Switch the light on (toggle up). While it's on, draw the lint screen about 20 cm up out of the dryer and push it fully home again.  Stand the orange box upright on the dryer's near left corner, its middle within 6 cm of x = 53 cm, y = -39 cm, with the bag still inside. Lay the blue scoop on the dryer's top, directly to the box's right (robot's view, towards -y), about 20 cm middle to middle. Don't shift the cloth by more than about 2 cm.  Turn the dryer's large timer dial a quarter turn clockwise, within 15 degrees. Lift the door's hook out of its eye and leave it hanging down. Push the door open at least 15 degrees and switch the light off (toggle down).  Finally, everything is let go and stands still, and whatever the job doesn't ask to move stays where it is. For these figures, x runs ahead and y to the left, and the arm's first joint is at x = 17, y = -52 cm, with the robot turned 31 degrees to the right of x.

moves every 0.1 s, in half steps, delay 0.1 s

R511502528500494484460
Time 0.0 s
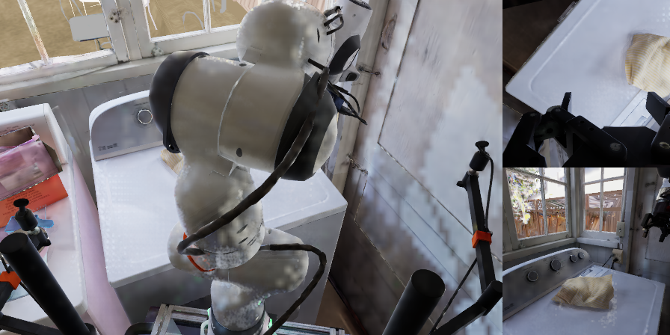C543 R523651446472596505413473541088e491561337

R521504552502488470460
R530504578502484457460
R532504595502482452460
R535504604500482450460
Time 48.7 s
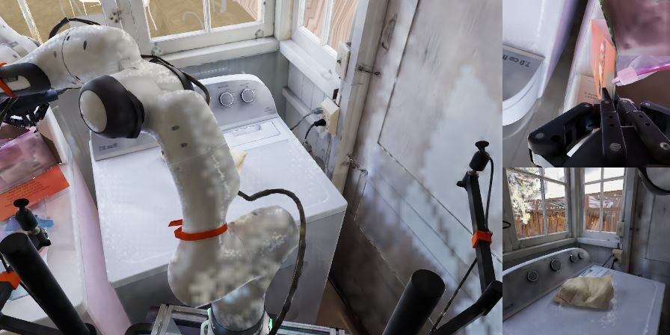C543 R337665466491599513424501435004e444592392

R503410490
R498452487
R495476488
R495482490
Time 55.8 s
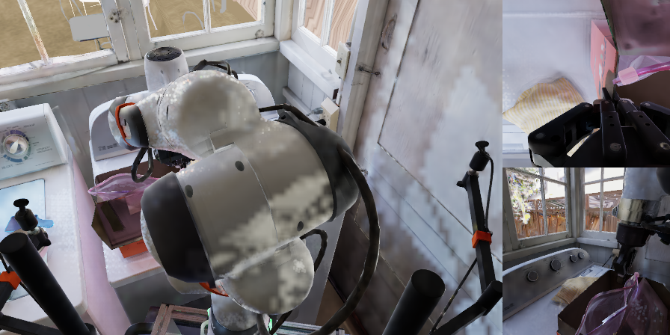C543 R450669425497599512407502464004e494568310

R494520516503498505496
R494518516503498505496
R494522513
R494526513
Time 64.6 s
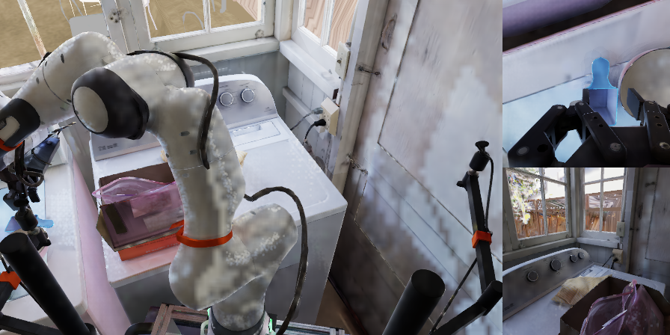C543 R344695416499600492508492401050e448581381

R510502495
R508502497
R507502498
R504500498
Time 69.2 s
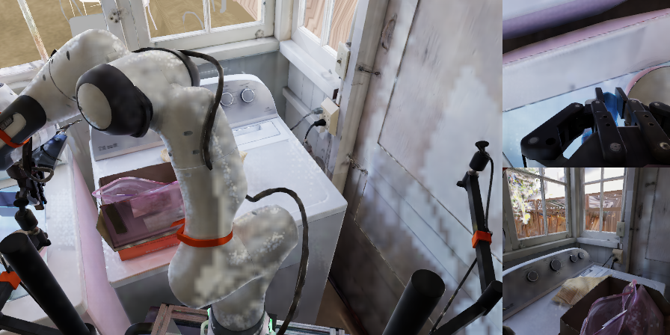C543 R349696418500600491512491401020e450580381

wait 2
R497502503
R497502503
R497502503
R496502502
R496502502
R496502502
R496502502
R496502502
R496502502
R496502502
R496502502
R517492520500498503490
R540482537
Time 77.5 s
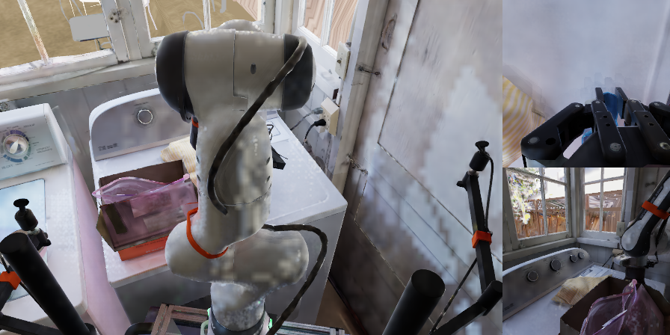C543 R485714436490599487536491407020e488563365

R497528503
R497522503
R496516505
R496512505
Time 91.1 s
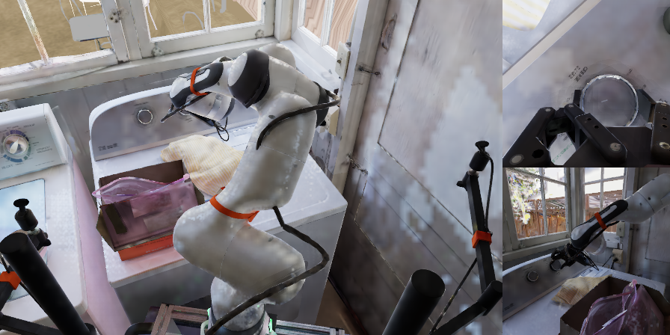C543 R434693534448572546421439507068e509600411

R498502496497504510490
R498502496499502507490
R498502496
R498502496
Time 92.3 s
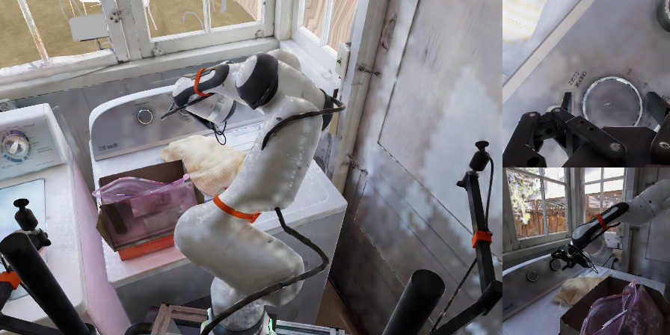C543 R433695534445570547426434512088e511603411

R500492497
R501494496
R501496496
R503498497
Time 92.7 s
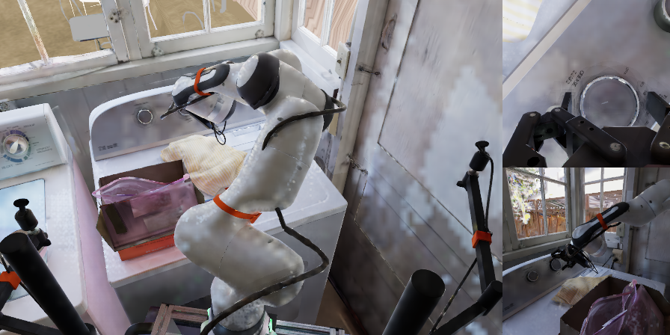C543 R433694534445569547427433511088e512603411

hold
hold
R528466477
R556434456
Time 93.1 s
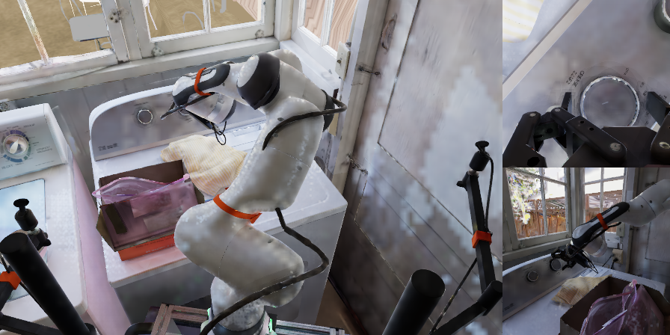C543 R433693534445569547427433511088e513602410

R580424447499496486460
R593428443498492472460
R592450445494488458460
R587460451493486449460
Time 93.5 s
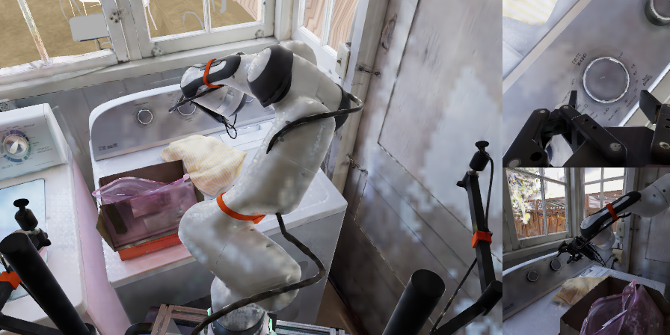C543 R444683530447570548423436509071e517594403

R586466458494486445460
R592468466495486441460
R598470471495486438460
R599468474496486436463
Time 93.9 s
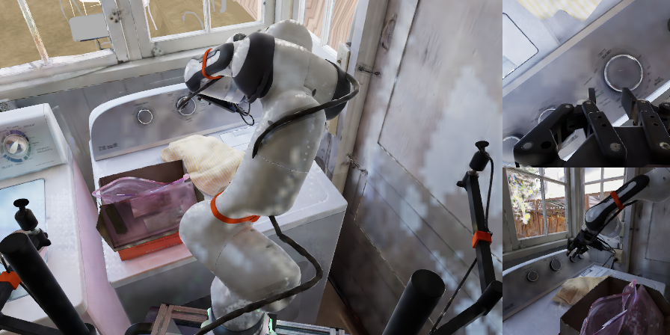C543 R455678525461581544410456503032e511582394

R599464474498486438473
R597462475497488439482
R599462477497488439492
R600464478497490439500
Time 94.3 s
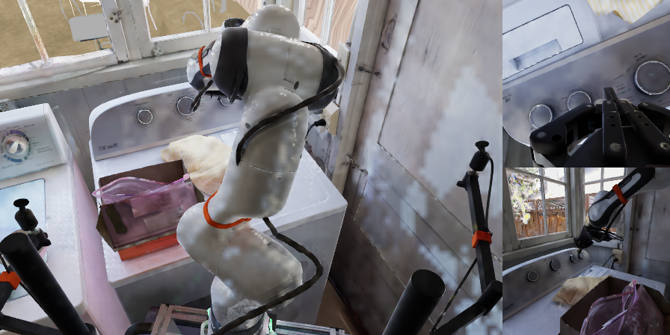C543 R468674522482589541402483494000e503575388

R599464479498490441500
R601466481498492441500
R602466482500492442500
R602466482500494442500
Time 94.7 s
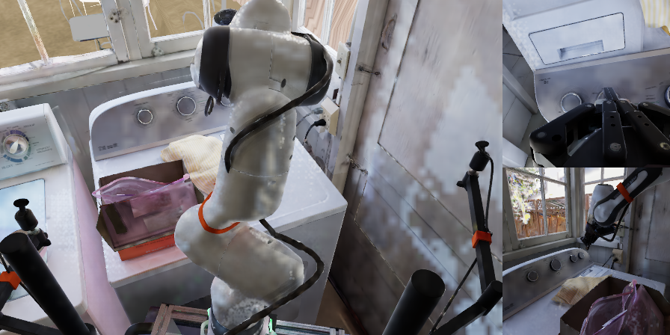C543 R482670519504591541402511485000e499571384

R606466483503496447500
R608466484506500453500
R607466486508502457500
R607468486509502458500
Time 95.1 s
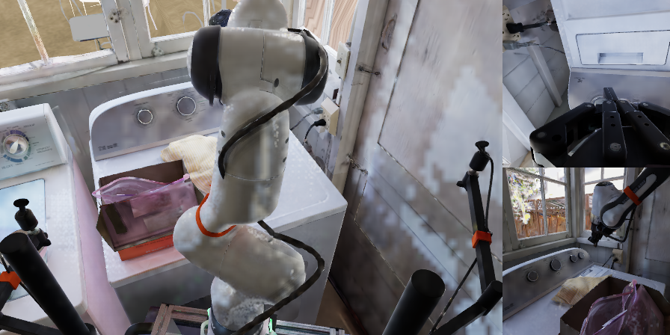C543 R496667517523587543408534480000e496569380

R604468489511502459500
R600468491511502462500
R600470494513500464500
R599470498514500462500
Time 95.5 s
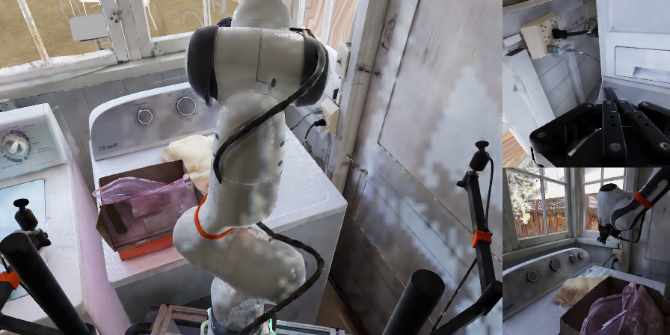C543 R511665515539580546417552480000e496568378

R598472499516498463500
R597472501516498463500
R597472504516498463500
R595470505514496465500
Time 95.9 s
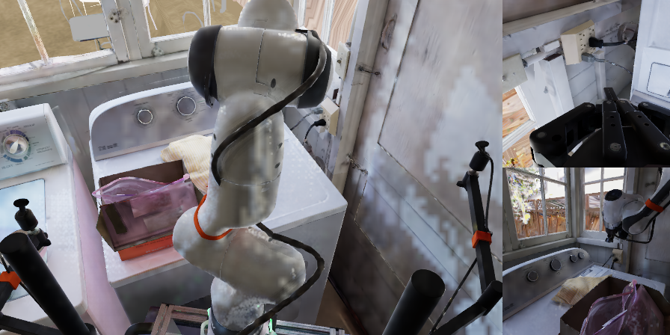C543 R527663514552569550428567481000e497568377

R595470505516496463500
R597470507517496465500
R597470507517498465500
R598472508517498465500
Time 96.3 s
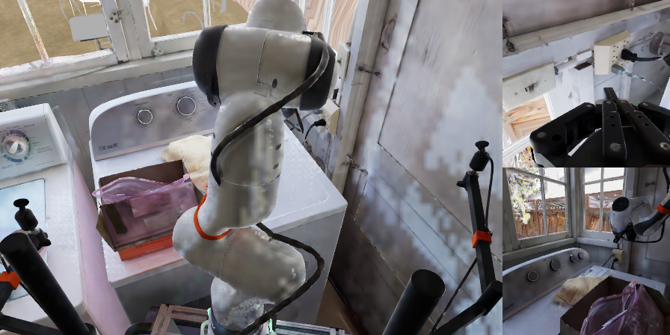C543 R541661513561557555442580483000e499568377

R602472511516498463500
R602472513516498463500
R603472515517498462500
R603472517517498462500
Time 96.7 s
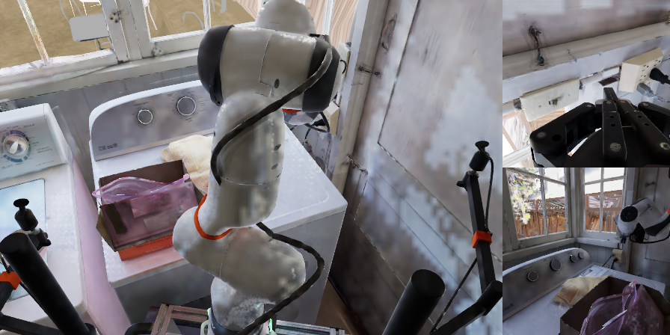C543 R555659511568543559457589484000e501568377

R598472521518498463500
R574474524516498472500
R564474526515498476500
R556472530515496479500
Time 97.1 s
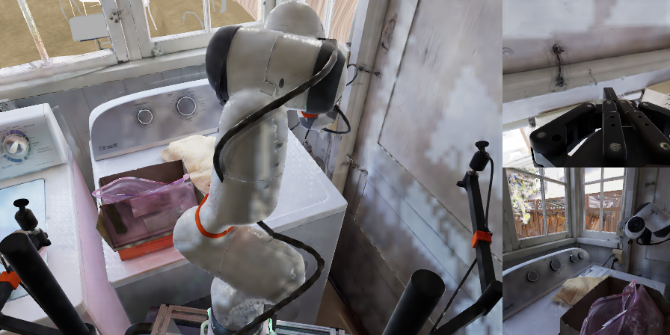C543 R567658509573531561471595487000e503570379

R553470530515496479500
R551472530516496482500
R545472531514498483500
R538474532516498485500
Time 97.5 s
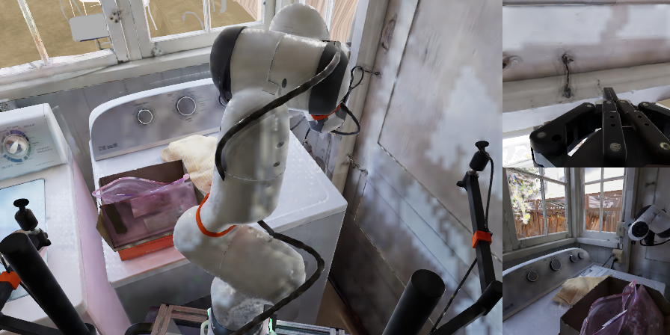C543 R573658509574524562479597488000e504570380

R534474534515498486500
R532474533515496486500
R532474533515496486500
R532474533513496488500
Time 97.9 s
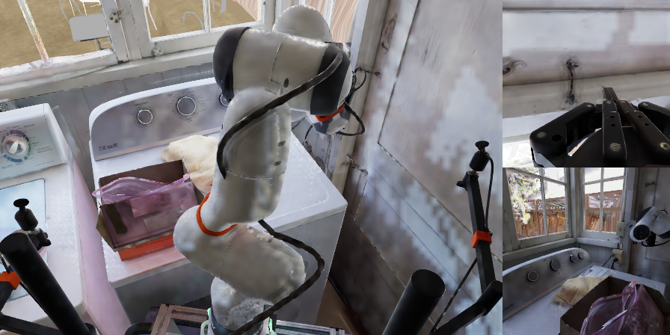C543 R577657509575520563483598489000e505571380

R527474533513496490500
R520474533512498492500
R517474533514498493500
R514476533514498493500
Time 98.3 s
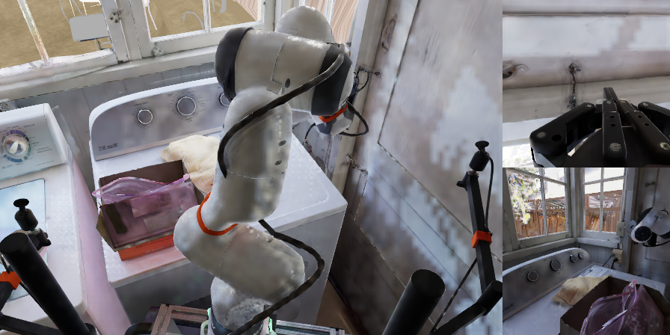C543 R579657509575518563485598489000e506572381

R512476532514498493500
R511476533512496495500
R509482529510496495500
R505490522505498497500
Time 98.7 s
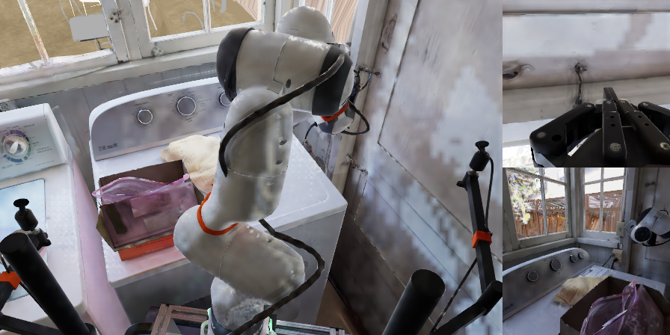C543 R580655511575515564487599493000e507572382

R502496513
R499498504
hold
R498498496
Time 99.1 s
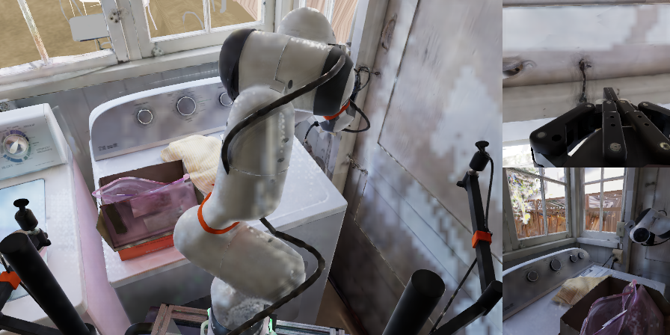C543 R580654513575513565488599495000e507573383

R500498494
R500498494
R513498509
R527498521
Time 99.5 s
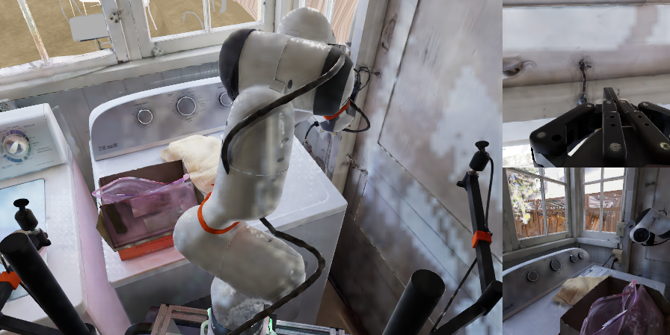C543 R581654513575512565488599495000e507573384

R541498532
R546504542
R549510547
R549514550
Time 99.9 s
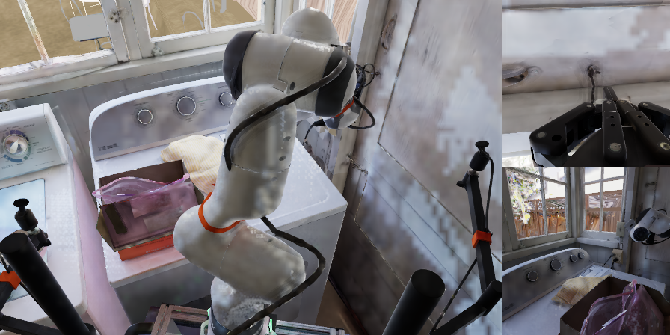C543 R586652516576510564490599497000e509575386

R541504541495498503500
R531494532495496503500
R519484521493496502500
R511478512493496502500
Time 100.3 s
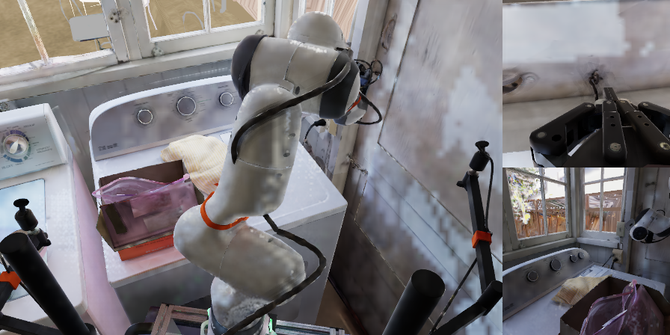C543 R591651521576510564489599498000e512578389

R509474508493498502500
R509474505492498503500
R519482506492498503500
R530490505492500503500
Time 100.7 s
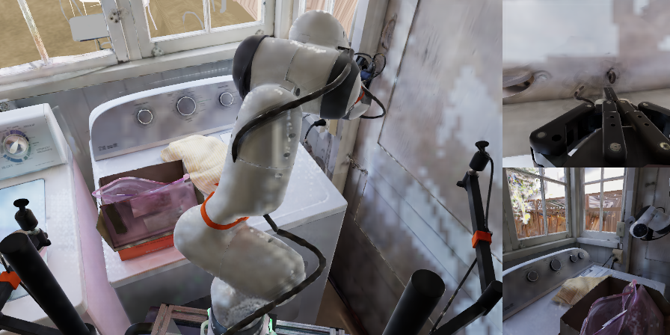C543 R593647523575509565490599498000e512579389

R539498507492500503500
R543506511492500503500
R547510516493500505500
R553512519495500503500
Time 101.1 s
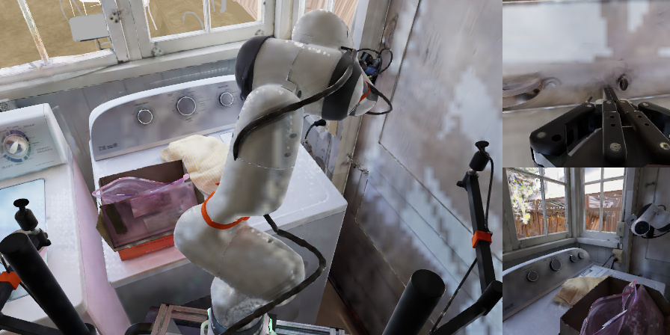C543 R596645524575510565489599498000e514579389

R544512514493500502500
R533510510493500502500
R500506497493498502500
R471504478493498502500
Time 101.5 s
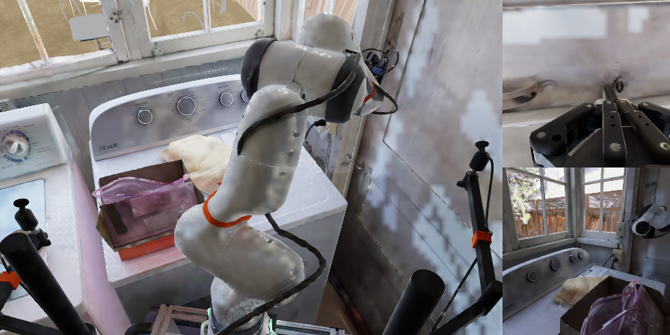C543 R601646525576510565489599498000e515581391

R449504464493498502500
R429502447493498502500
R445498432
R470494419
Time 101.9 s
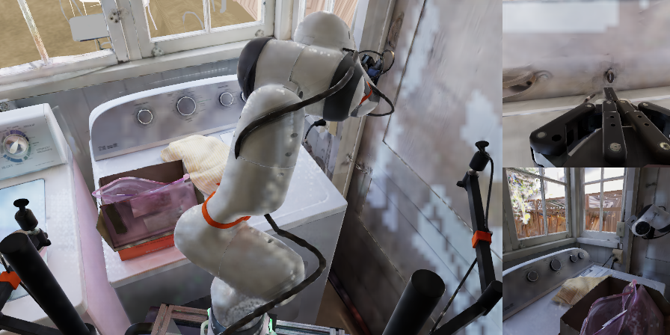C543 R596647523575512565488599495000e514579389

R507494414
R535498416
R547498430
R545500447
